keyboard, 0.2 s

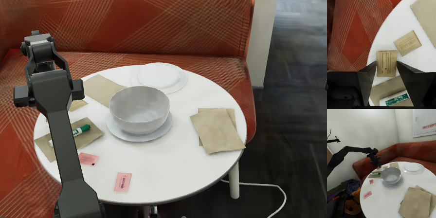R -317 758 969, -5 97 23, 98 0 21, 46. Camera 790, 0 62 79, 100 0 0

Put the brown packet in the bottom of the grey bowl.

> d1 r11 w1 x3
